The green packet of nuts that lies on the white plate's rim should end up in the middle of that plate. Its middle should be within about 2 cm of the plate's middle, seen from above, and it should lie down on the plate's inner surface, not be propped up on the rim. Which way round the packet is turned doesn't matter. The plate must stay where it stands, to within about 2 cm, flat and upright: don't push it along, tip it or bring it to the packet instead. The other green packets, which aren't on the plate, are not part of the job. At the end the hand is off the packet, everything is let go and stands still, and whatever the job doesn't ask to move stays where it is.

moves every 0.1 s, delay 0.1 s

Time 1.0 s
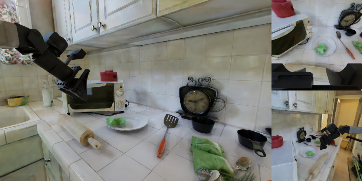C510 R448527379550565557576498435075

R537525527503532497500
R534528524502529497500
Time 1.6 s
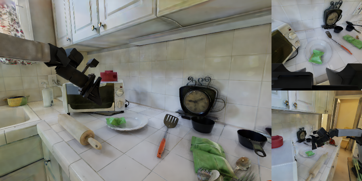C510 R460534390568561541551500414075

R513519506498510499500
R512521505497509500500
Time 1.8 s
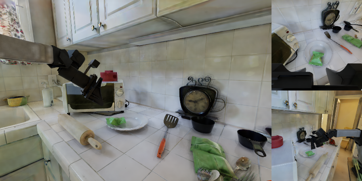C510 R461534392570559539548502412075

R512524504496508500500
R511525501495508500500
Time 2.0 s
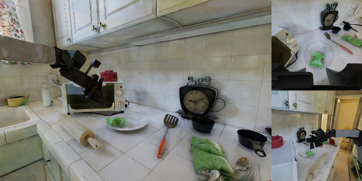C510 R462534393572558538545503411075

R509524499495507500500
R510523499495506500500
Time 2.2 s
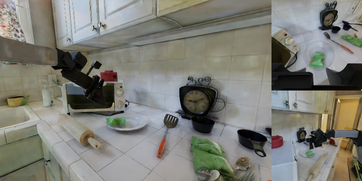C510 R463535394572558537544503410075

R510523499495505501500
R510523500495504501500
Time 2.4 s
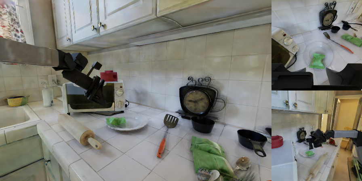C510 R463536395573558536543503410075

R509522498495504501500
R508521497495503501500
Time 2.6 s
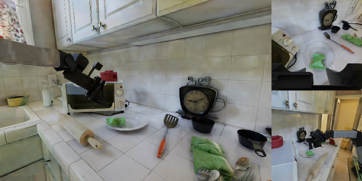C510 R464537395573558536543503410075

R507520497495503501500
R506520497495503501500
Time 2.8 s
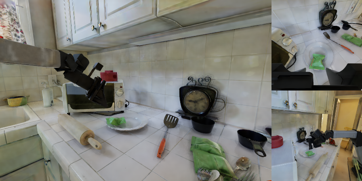C510 R464537395573558536542503409075

R506520497495503501500
R506520497495503501500
R505518497495503501500
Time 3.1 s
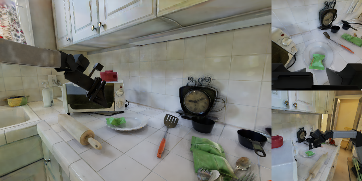C510 R465539395573559535542501409075

R503511497497502500500
R501504497
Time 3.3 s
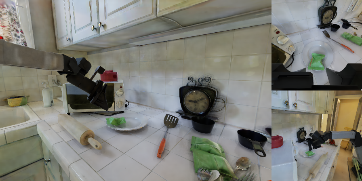C510 R466542395573560532541500409075

R500498497
R499498497
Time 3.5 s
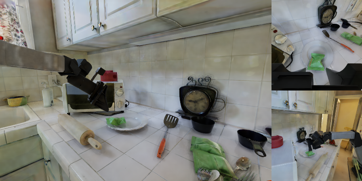C510 R466542395574560532540499408075

R499499498
R498499498
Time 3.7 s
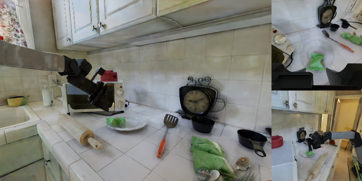C510 R466542395574560531540499408075

R499499498
R499499498
R498499498
R499499498
R499499498
R499499498
R499499498
R499499498
R499498498
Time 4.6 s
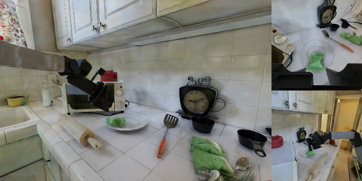C510 R466543394574560531540499408075

R499497499
R499496500
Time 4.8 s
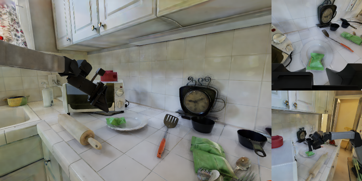C510 R466543394574560531540498408075

R499496500
R499497500
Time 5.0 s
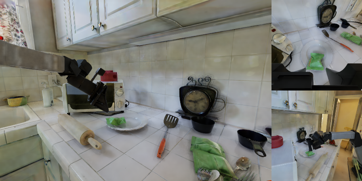C510 R466542394574560531540499408075

hold
hold
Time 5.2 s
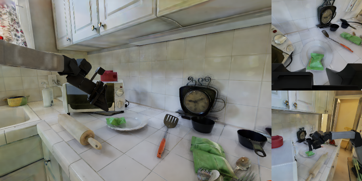C510 R466541394574560532540499408075

hold
hold
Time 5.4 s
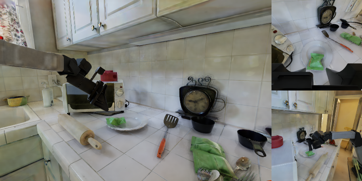C510 R466541394574560531540499408075

R502504501499500500460
R504506502499500500460
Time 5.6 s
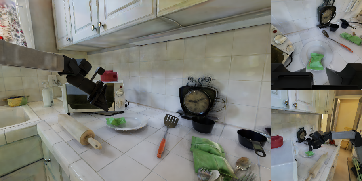C510 R466541394574560531540499408061

R508512503499500500460
R512519504500500500478
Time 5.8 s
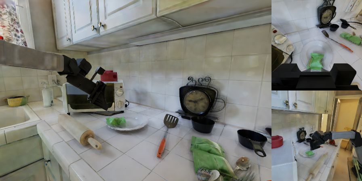C510 R466542394574560531540499408017

R513525504
R513527506
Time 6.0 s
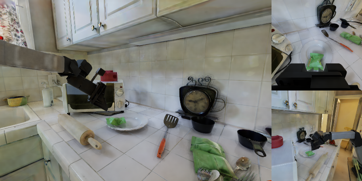C510 R467545393574561530539498408016

R510518509
R507514512502498500500
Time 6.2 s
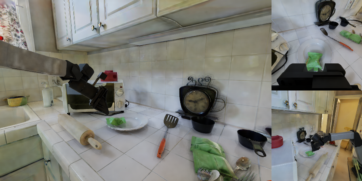C510 R468548392574561528538497407016

R506514513502498500500
R505516511
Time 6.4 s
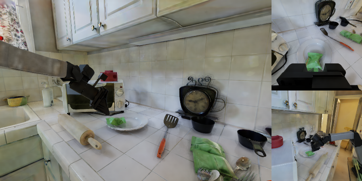C510 R469548393574560529538498407016

R504520509
R504523508
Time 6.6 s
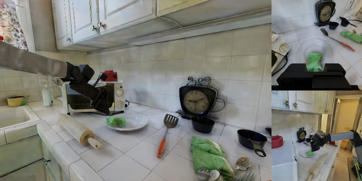C510 R469549393574560530538499407016

R504521508
R504520509
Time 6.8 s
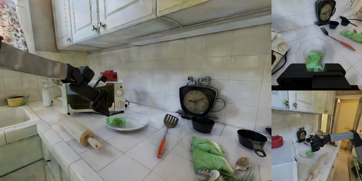C510 R468551392574560529538498407016

R505519509
R505518509
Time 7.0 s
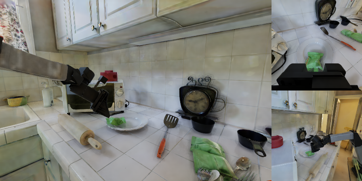C510 R469551393574560530538499407016

R504518509
R504516509
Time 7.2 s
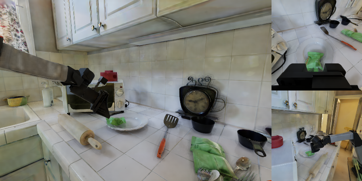C510 R469552393574560530538499407016

R504516508
R504516508
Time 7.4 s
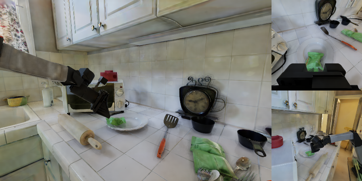C510 R469552393575559530538499407016

R504516507
R504515507
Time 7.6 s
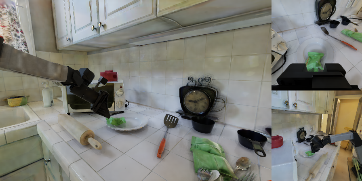C510 R469552393575559530538499407016

R504515507
R503516507
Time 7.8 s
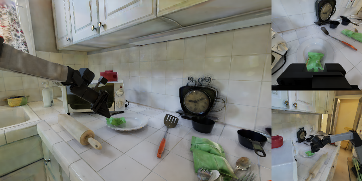C510 R469552394575559531538500407016

R501515505498498501500
R499510503
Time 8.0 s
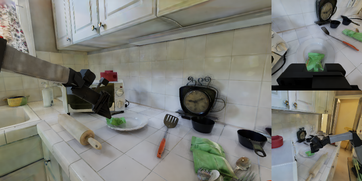C510 R470555394574560530539499408016

R499503502
R499498501
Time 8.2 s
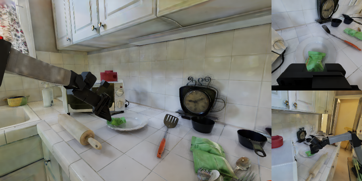C510 R470556395574560530539498408016

R500498501
hold
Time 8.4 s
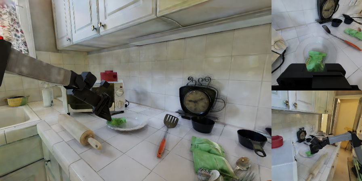C510 R470556395574560531540498408016

hold
R501499501
R503500501
R508501503
R512503504
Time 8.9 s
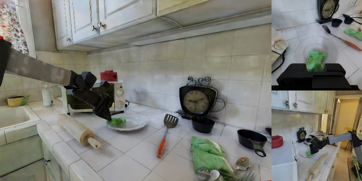C510 R470556395574560531540498408016

R517504505
R520502508
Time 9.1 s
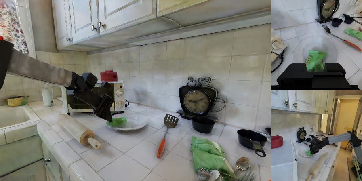C510 R472559394573561529540497408016

R522497511
R521493513504499499500
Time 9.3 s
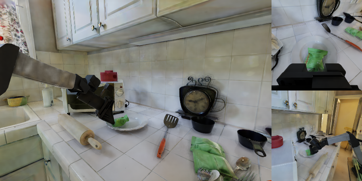C510 R475561395573562528539496408016

R515491511504499499500
R513491510503499499500
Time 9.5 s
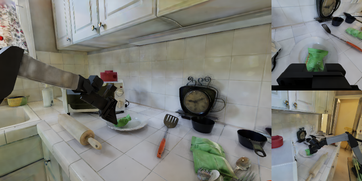C510 R478561396573562529539497408016

R511491510503499499500
R512492510
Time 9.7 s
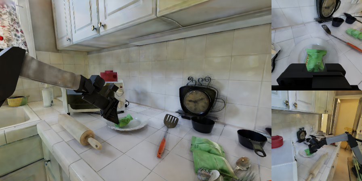C510 R479561397573561530540497408016

R510493507
R510493507
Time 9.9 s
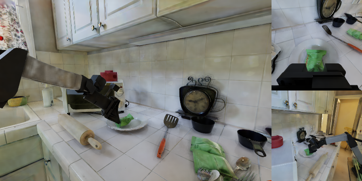C510 R480561397573561530540497408016

R510493507
R509492508
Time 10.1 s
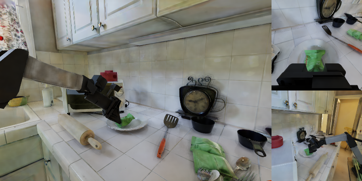C510 R481561397573561530540497408016

R509492507
R508493506
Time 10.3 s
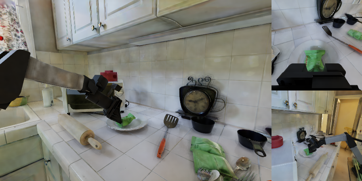C510 R482560398573561531540498408016

R506493505
R505494504
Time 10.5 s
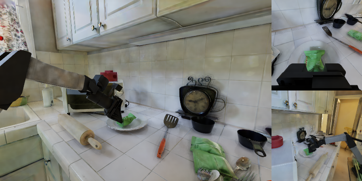C510 R483560398573561531540498408016

R504494503
R503494503
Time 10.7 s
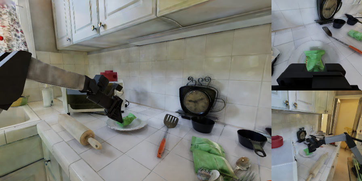C510 R483560398573561531540498408016

R503494503
R504494503
R503494503
R502496501
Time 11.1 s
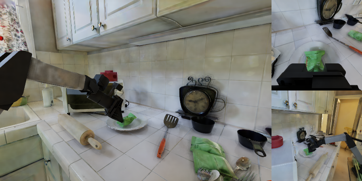C510 R483559399573560532540499408016

hold
hold
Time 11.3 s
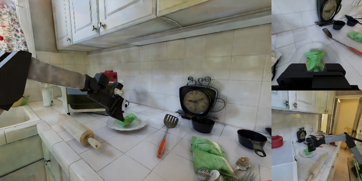C510 R484558400574560532540500408016

R499502499
R499501499
R499502499
R499501498
R499501499
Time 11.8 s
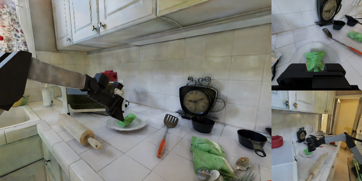C510 R484559399574560532540500408016

hold
hold
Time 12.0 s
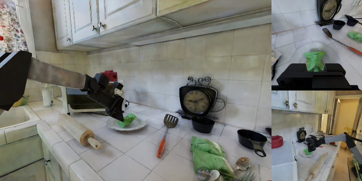C510 R484559399573560531540499408016

hold
R499496500
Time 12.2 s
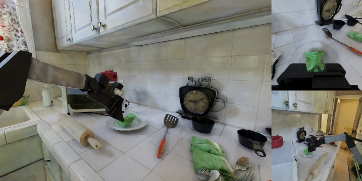C510 R484559399573560531540499408016

R498493500
R496485499
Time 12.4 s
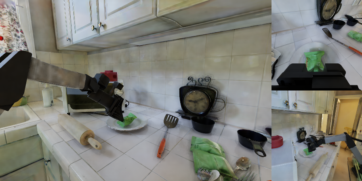C510 R484558399573560531540499408016

R495478498
R491468493
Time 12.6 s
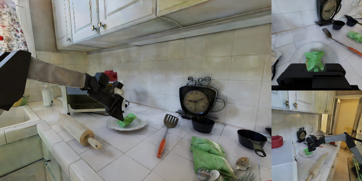C510 R484557399573561531540498408016

R487459489
R480454474501500500540
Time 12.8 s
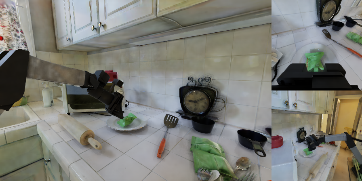C510 R483555398573562530540497408016

R475445462503501499540
R474445460505501498540
